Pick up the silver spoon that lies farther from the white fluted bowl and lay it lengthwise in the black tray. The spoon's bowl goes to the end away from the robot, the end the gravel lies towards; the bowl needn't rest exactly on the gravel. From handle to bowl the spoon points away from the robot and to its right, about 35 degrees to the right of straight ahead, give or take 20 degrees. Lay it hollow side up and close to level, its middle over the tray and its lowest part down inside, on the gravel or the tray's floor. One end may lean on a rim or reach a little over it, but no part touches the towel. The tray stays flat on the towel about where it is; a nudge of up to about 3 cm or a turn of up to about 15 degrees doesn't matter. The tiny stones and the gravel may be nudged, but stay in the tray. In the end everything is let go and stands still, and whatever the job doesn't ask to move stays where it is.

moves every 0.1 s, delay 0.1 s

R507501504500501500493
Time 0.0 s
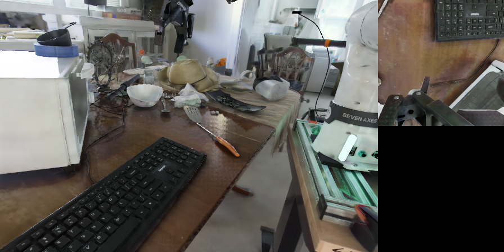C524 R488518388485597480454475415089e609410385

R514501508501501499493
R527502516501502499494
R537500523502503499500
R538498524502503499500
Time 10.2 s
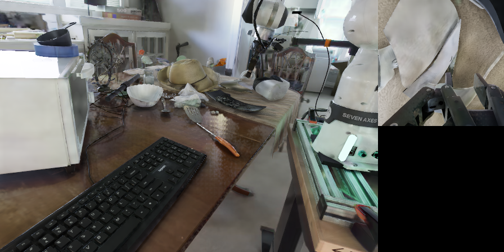C524 R578555531484599503468498405035e593426430

R500501503
hold
hold
R500501498
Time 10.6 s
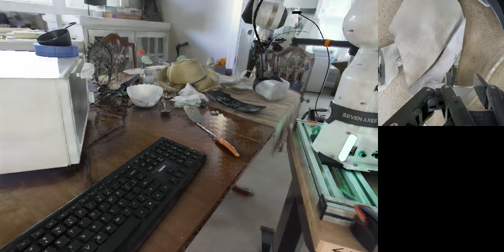C524 R578555533484599505468500405035e593426430

R500500497
R500500498
R500499498
R500498498
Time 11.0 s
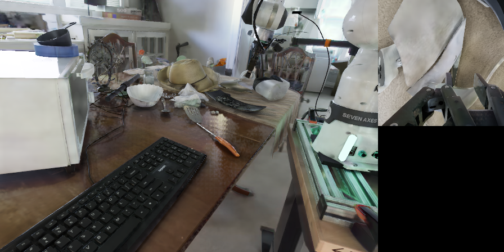C524 R578556533484599505468500405035e593426430

R500498499
R500498499
R497504500502502504465
R494511501503505507465
R491518502504507510467
R491524503505507512478
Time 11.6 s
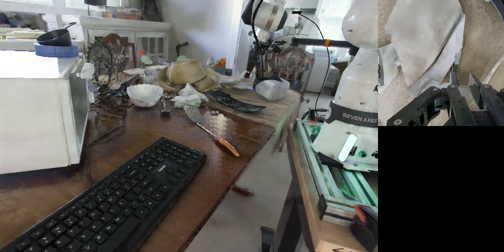C524 R576557533479598508464500407017e593426431

R492525504505507511488
R493525505505506510500
R494522505503504506500
R494520506502501503500
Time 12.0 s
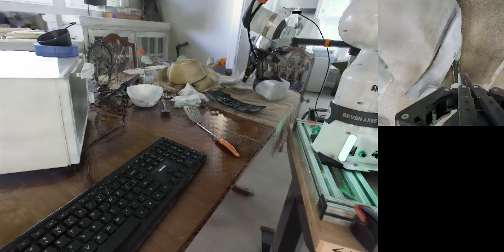C524 R574563533469594515456500410000e594428434

R494518506
R493517507
R494516509
R495514510
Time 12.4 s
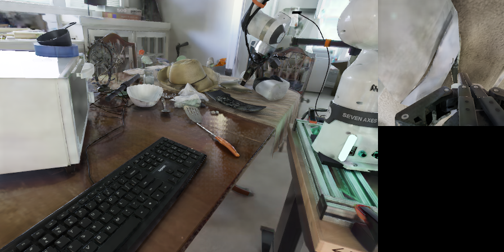C524 R572567532467593516454500411000e594429436

R496513511
R496513511
R496512511
R496512511
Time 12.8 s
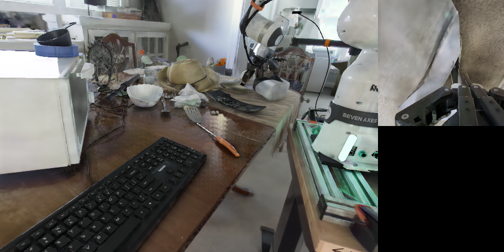C524 R572570533468593516454500411000e593431437

R497512510
R497511510
R498509509
R498507509
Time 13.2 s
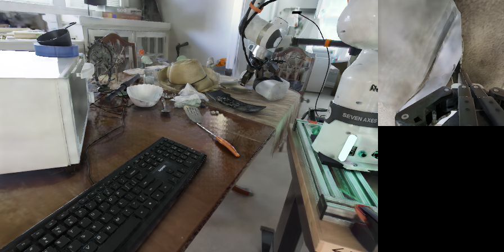C524 R571572533468593516454500411000e593432439

R498507506500498499500
R498507503499498498500
R498507500499497497500
R498507497498497496500
R498507495498497495500
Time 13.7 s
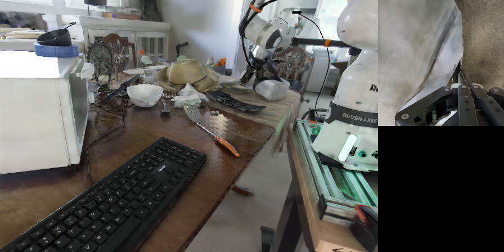C524 R571572533468593516455500411000e593432439

R498507492497497494500
R499507490497497494500
R500507488497498493500
R501507486497498493500
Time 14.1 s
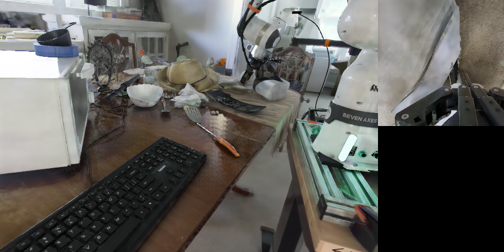C524 R570573532470594515457500410000e592432438

R503505488497498493500
R503502492497499495500
R504500496498500496500
R504499497498500497500
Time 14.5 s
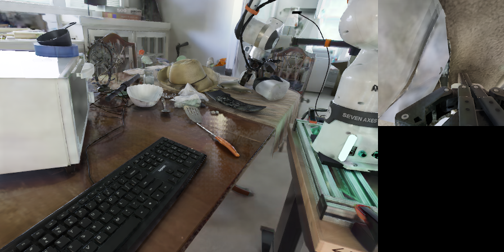C524 R569574529473595513458500409000e590432438

R504499497499500497500
R503499497
R503499497
R502499497
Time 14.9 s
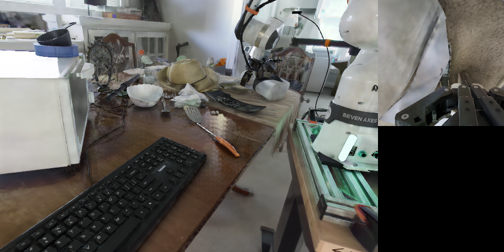C524 R570574529474596512458500409000e590432438

R501499498
R501499498
hold
hold
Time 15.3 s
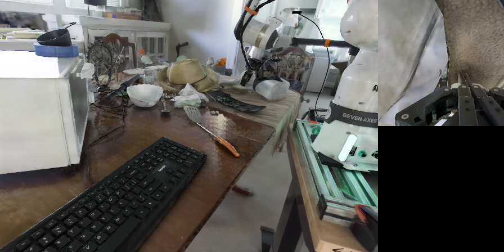C524 R570574528476596512458501409000e589432437

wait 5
R499496502499501502500
R499492504499503504500
R499490507499504506500
R499489509499506508500
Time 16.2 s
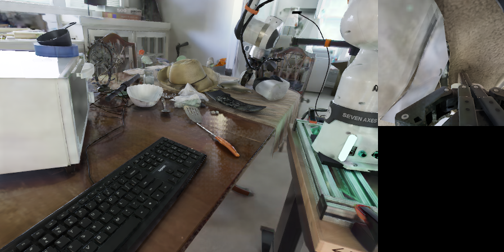C524 R571573529475596512457501410000e590432437

R498492512499507510500
R497495515500508512500
R495498518500507514500
R494500518501506514500
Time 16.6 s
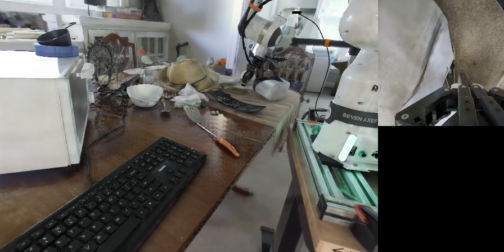C524 R572571531471595514450497413000e592431437

R494501517501504511500
R493504515501502508500
R492507514501500506500
R490510512501499505500
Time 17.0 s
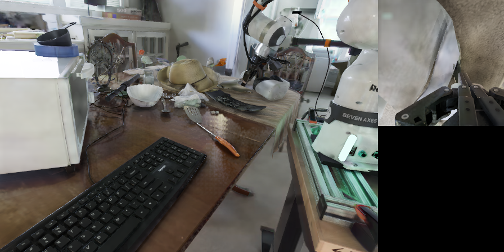C524 R573569533465592516446494416000e594431438

R491512512501499505500
R492513511501499504500
R493513512501499504500
R494512511501499504500
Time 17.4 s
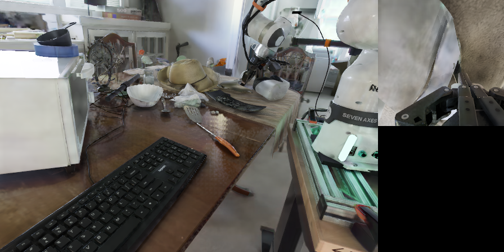C524 R572570534464592516445493417000e594432439

R494512511501498504500
R494510511501498504500
R494509510501499504500
R494508510501499504500
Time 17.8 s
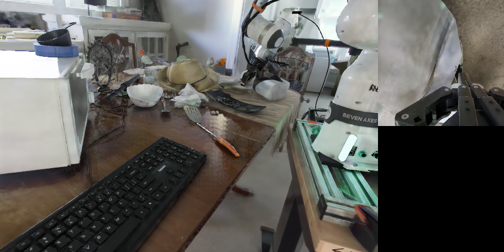C524 R572572534464592516446493416000e594433439

R494507509501499504500
R494507509501499503500
R494507509501498503500
R495507508501498503500
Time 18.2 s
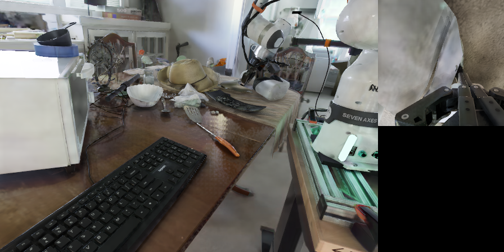C524 R571572535463591516446493416000e594433440

R497507506
R499507503
R500507500
R500507498
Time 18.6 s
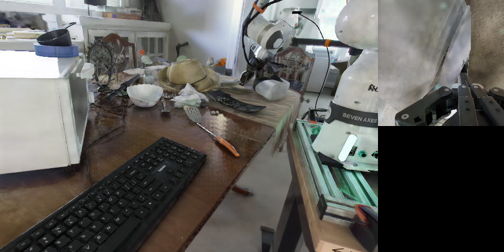C524 R570572537460590517447492416000e595434441

R500507497
R500507497
R500507497
R500507497
R500507497
R500507497
R500507497
R501507494499500498500
R501507492498500497500
R501507489498500496500
R501507487497500496500
R501507484496500494500
R501507481495500492500
R501508478494501491500
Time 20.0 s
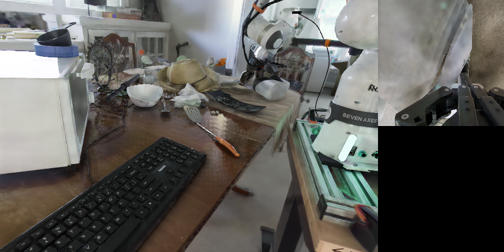C524 R570572537460590517447492415000e594434442

R501508476493501490500
R502508474493501489500
R502508472492501489500
R503508473493501491500
